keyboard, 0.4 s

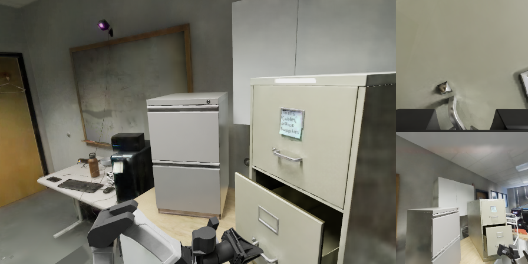R 171 561 612, 89 3 45, 22 -89 -39, 17. Camera 779, -1 23 97, 100 5 0

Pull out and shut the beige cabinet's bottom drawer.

> d45 w22 x17
